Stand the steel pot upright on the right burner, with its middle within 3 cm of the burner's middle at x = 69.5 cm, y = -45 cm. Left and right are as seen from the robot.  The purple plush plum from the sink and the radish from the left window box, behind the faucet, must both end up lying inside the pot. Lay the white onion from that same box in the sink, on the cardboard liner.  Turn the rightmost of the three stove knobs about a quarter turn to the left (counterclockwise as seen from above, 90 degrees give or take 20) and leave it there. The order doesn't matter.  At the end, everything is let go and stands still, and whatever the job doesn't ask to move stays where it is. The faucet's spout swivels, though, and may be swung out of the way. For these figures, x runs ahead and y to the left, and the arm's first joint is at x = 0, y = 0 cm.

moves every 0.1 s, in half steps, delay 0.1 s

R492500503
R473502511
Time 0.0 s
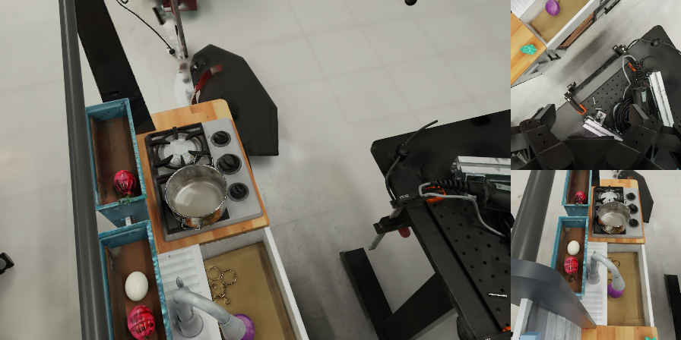C556 R572589314502600500545499590085

R443504524
R411508538
R383516555
R361528572500502500500
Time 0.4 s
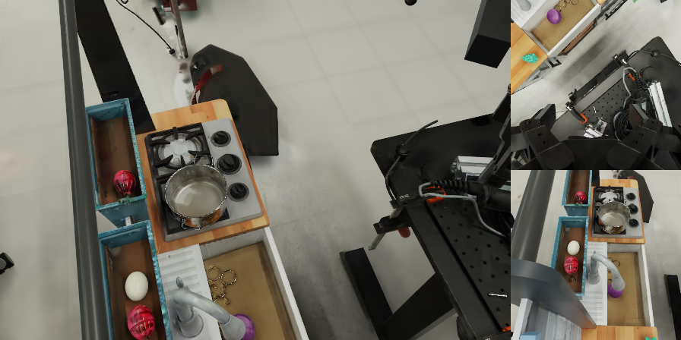C556 R557590320502600500544499590085

R344544590
R331562605498504501500
R323584621
R323606637
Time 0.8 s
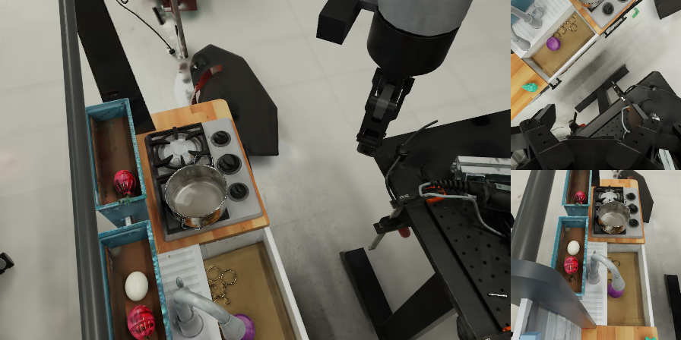C556 R527600338501600500546500589085

R329630652500502500500
R342650659
R359670664500504500500
R379682664
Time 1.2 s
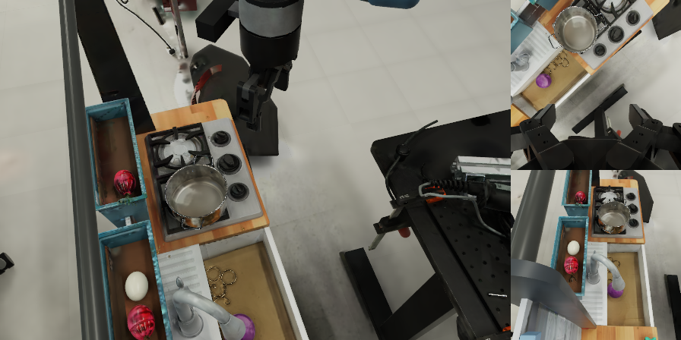C556 R498625366500600500547500588085

R401692660
R424696650500502500500
R445692636
R466680620
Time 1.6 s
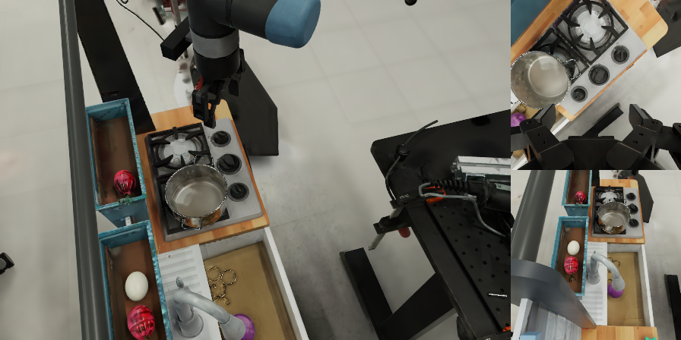C556 R482660393500600500549500587085

R480662601500502500500
R491638580
R497604558
R501566534
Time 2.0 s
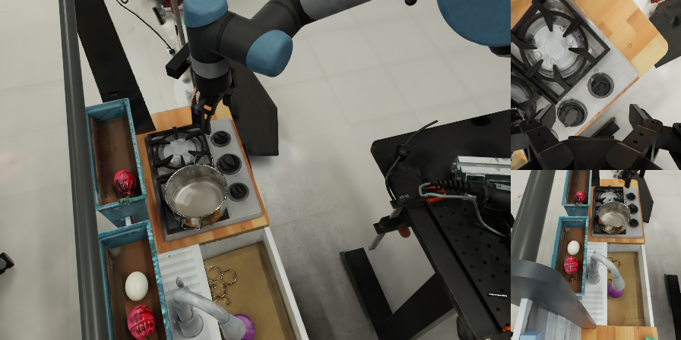C556 R478685409500600500549500587085

R504532515
R502510503
R503504500
R504504499
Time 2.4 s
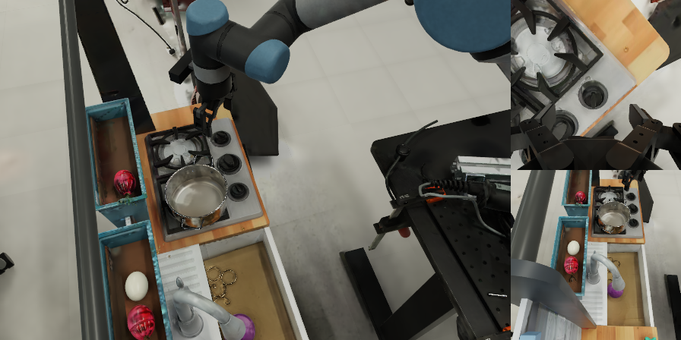C556 R478689411500600500549500587085

R504506499
R504506499
R503504500
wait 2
R503512498500500500460
R503522498500498500460
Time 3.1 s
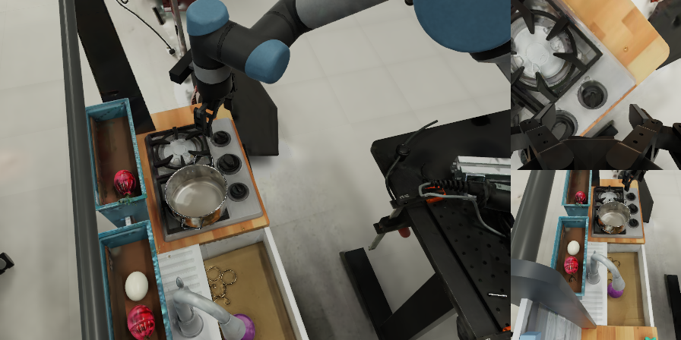C556 R479689411500600500549500587085

R503530498500498500460
R502532499500498500460
R500528500500500500463
R500524500500500500473
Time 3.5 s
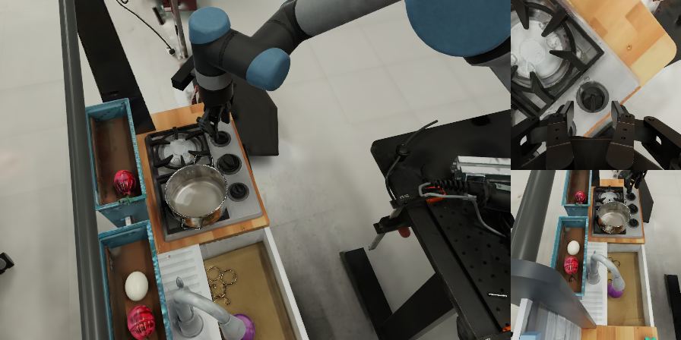C556 R479695411500600500548500587036

R500516500500500500482
R498510501
R498506501500500500492
R498502501500498500492
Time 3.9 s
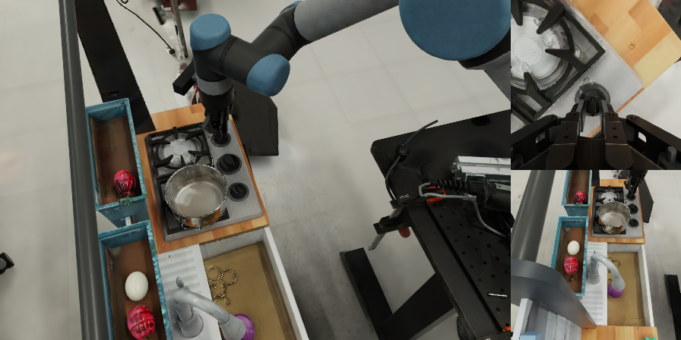C556 R479697411500600500548500587018

R498500501500492500492
R498498501500486500500
R498498501500462500500
R498498501500442500500
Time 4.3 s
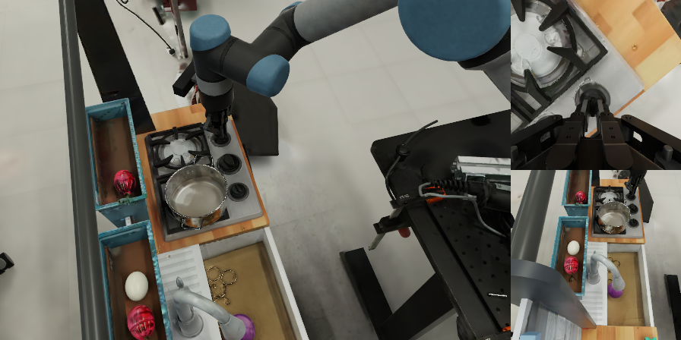C556 R479697411500600500540500592010

R498498501500410500500
R498498501498392501500
R498498501498378501500
R498498501500376500500
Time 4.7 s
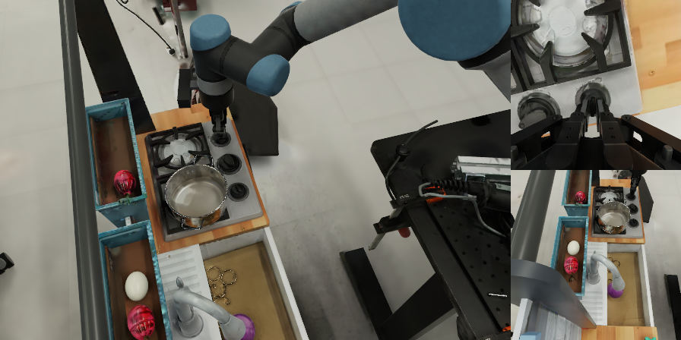C556 R479697411500600499468501595010

R497498500501382502500
R497498500500386500500
R497498500500410500500
R499498498500428500500
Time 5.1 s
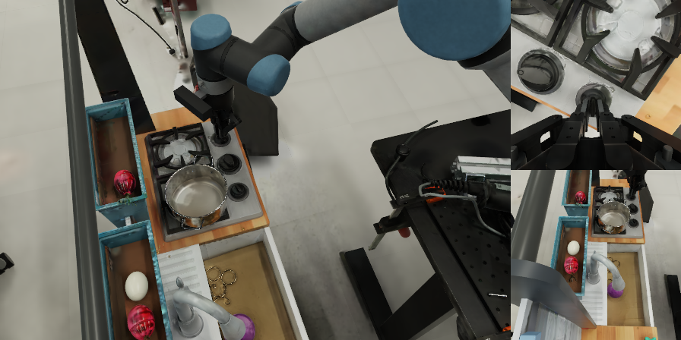C556 R479697410501600500419501559010

R499500498501458502500
R499498498500472500500
R499496498500490500516
R499496498500496500516
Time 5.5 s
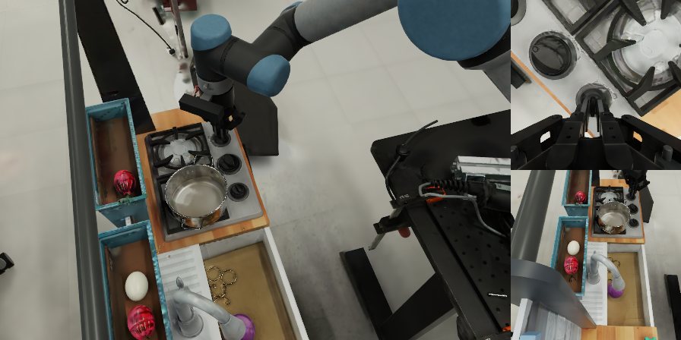C556 R479697410501600500409501541010

R499486498500500500516
R499474498500500500505
R499454498
R497440500
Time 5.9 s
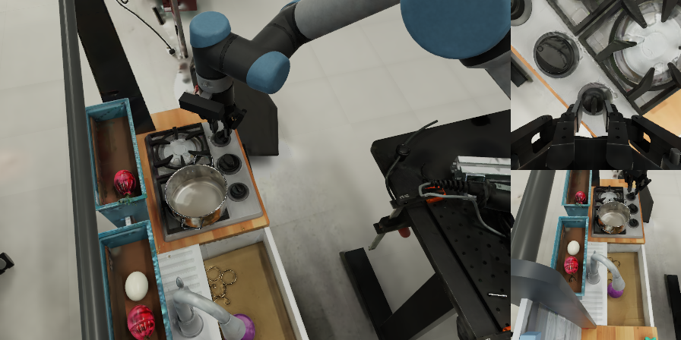C556 R480694410501600499409501541026

R516426488501488504500
R533422474502476506500
R539432472502474509500
R529444478502480506500
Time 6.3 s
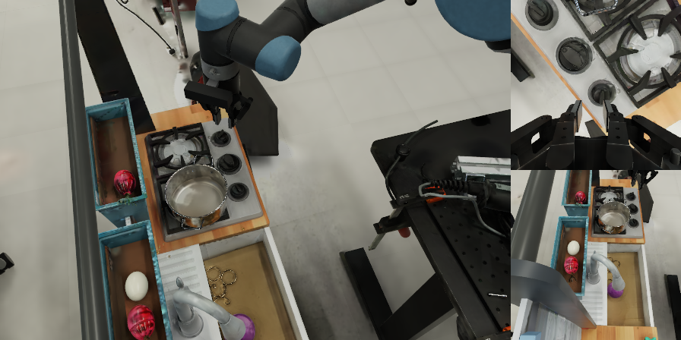C556 R484682407498600500405498531026

R514468489501490504500
R506482495
R497494500
R497494500
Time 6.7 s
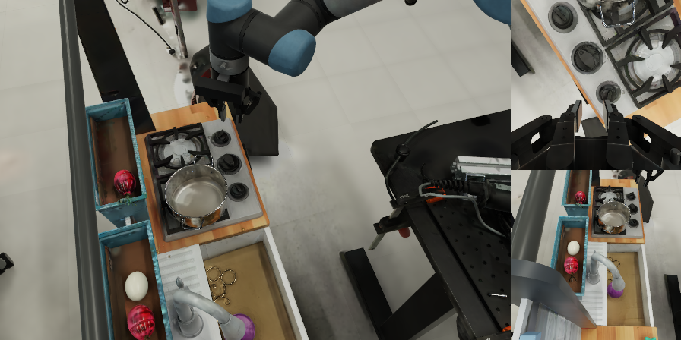C556 R486679405497600500404497527026

R497494500
R499494498
R499496498
hold
hold
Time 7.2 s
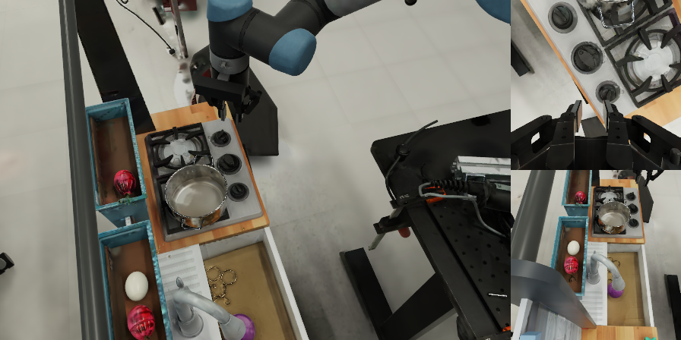C556 R486678405496600500404497527026

hold
R491496446501490502500
R483492324502468509500
R487486217503448513500
R498490287502460509500
R507492358502472506500
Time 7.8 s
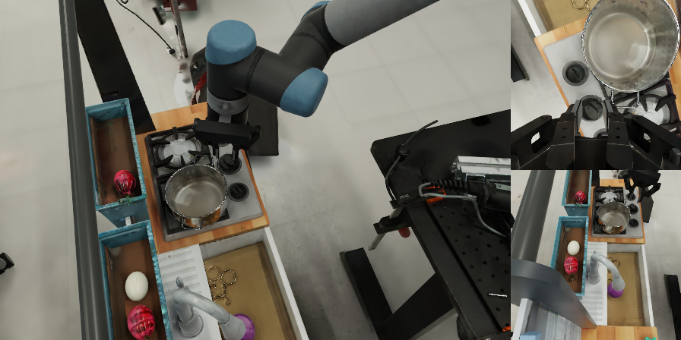C556 R484676368491600500400491503026

R505498448500490503500
R504498459500492503500
hold
hold
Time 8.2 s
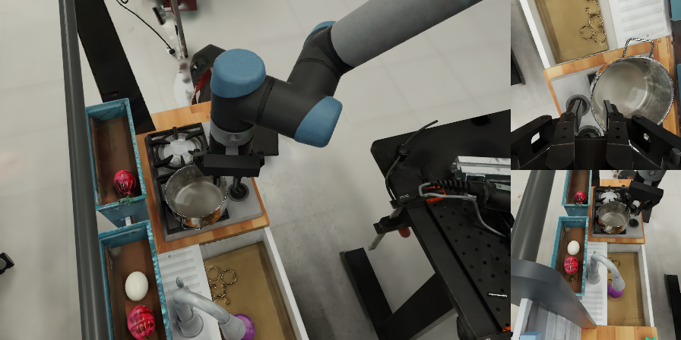C556 R485676361489599499401489499026

hold
R501510502
R501520502
R500528500
R500530500
R500532500
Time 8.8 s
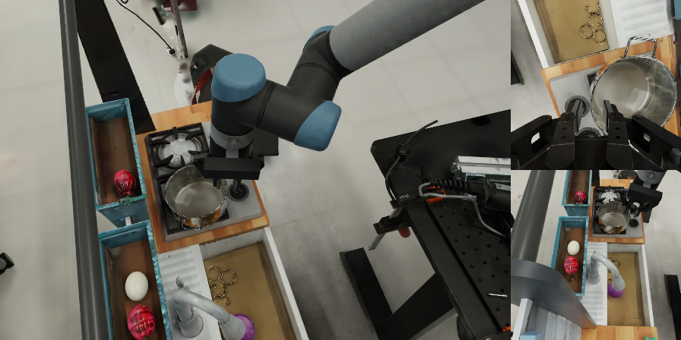C556 R485679361489599499401489498026

R498532501
R497532500
R496530501
R497522500
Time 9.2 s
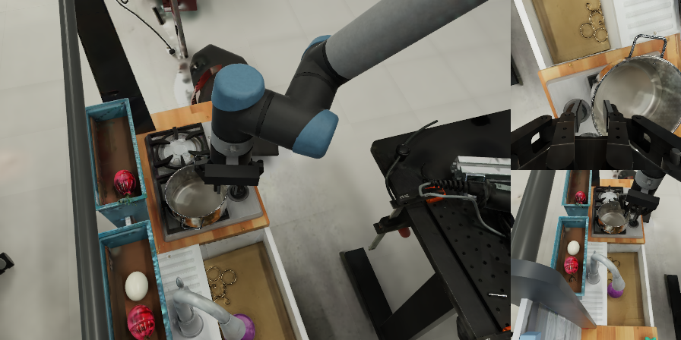C556 R485684361489599499401489498026

R498520501
R498518501
R498518501
R498514501
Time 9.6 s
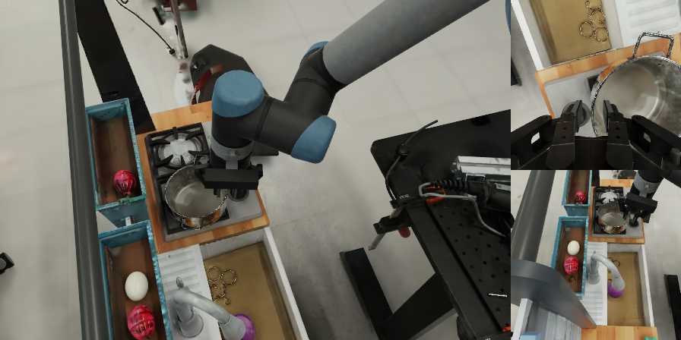C556 R484687361489599499401489498026

R498510501500500500474
R498508501500500500474
R498504501500500500474
R500504500500500500488
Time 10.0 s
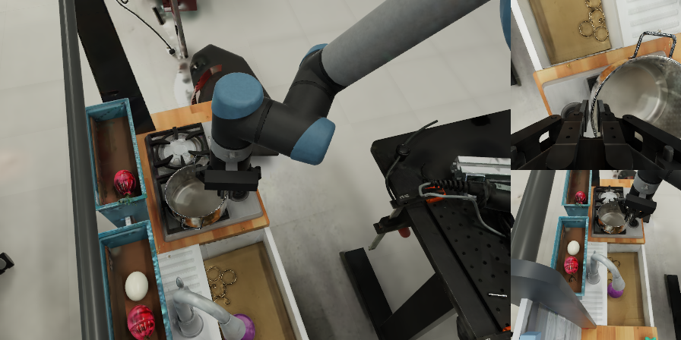C556 R484688361489599499401489498006

R500504500500500500494
R500504500500500500494
R500504500499500498494
R500504500
R503492500
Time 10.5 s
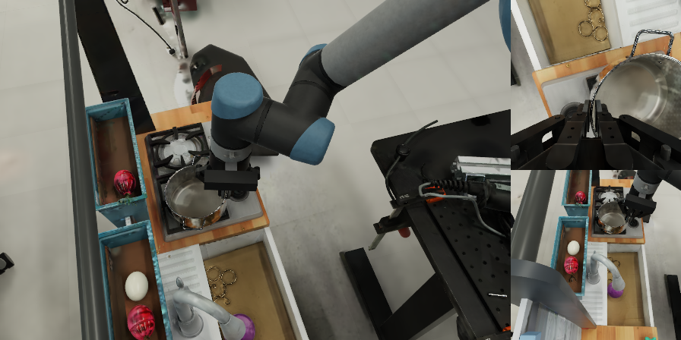C556 R484688362489599499401489498006

R504480499
R507464500
R507454500
R506466501
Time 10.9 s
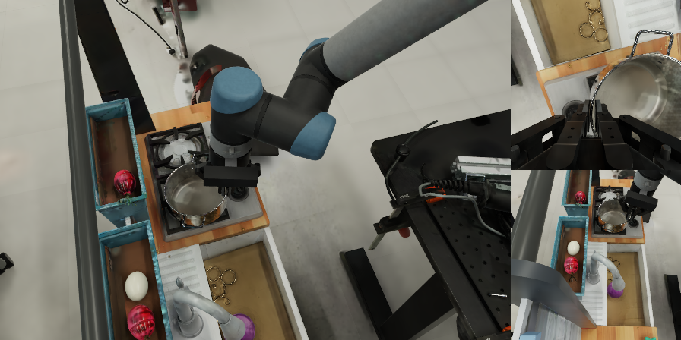C556 R485682361489599499401489498006

R503484500
hold
hold
R491498525500498500494
R465500585502490499494
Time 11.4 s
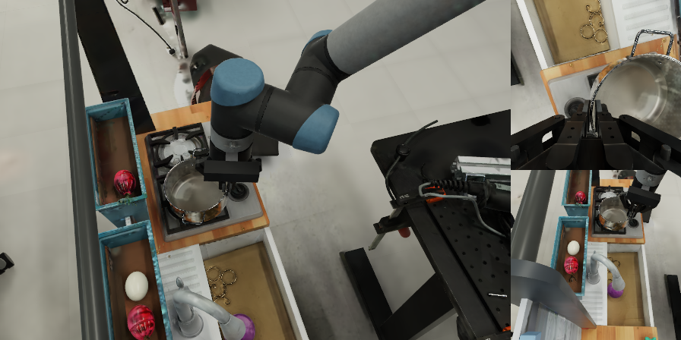C556 R485680362490599499401489498006

R438502662502480499494
R428504712500474500494
R444502710498476501494
R467502654500482500494
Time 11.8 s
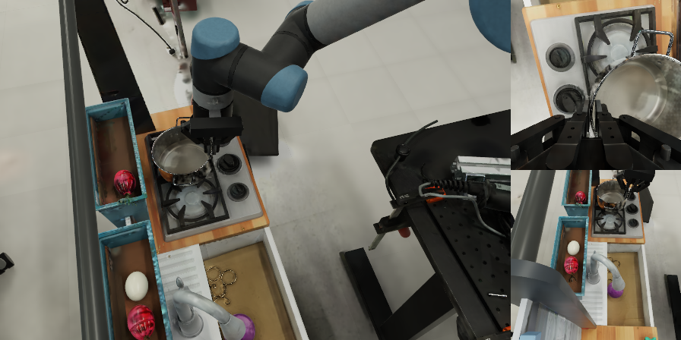C556 R474680395490599498402489485006

R487502575500492500494
R497504520
hold
hold
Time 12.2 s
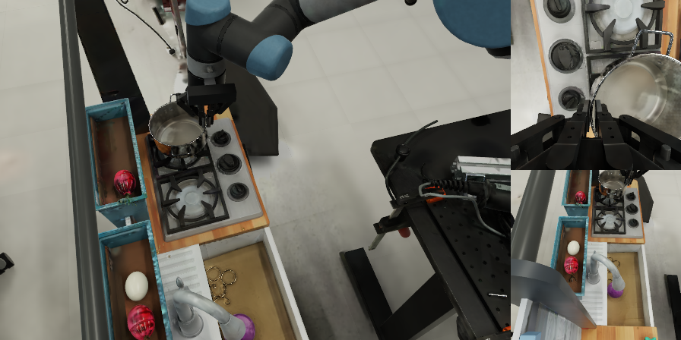C556 R472680404490599497402489481006

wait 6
R497510502
R494518505
R494526505
R494526502
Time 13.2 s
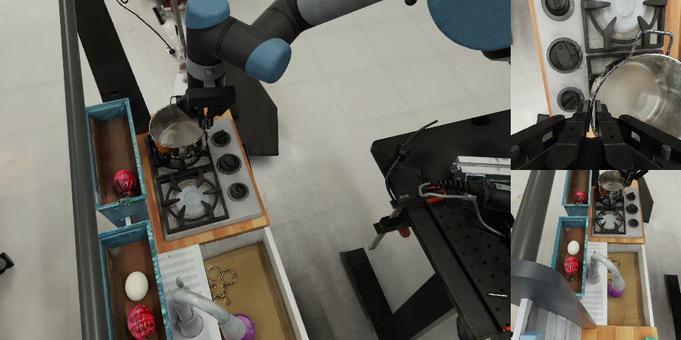C556 R472684404490599497402490481006

R496522501
R496518501
R496512501
R496508501
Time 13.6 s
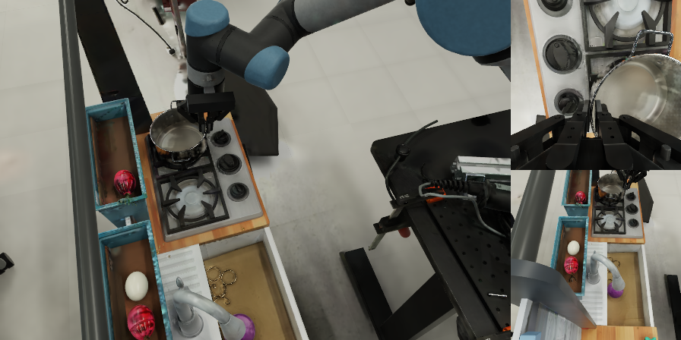C556 R471687405490599497402490481006

R497504500500500500520
R499502498500500500520
R499502498500500500520
R499502498500500500511
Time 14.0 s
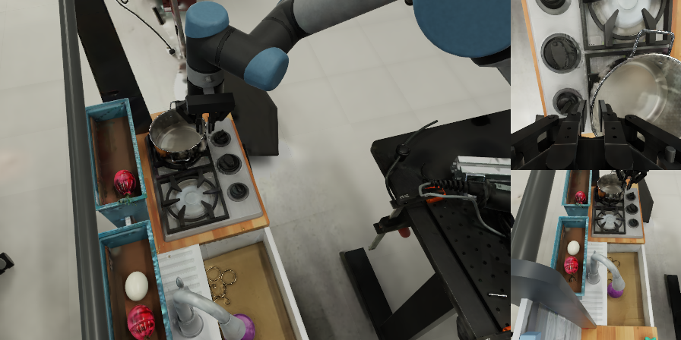C556 R471688405490599497402489481026

R502490499
R502476499
R504454499
R506440501
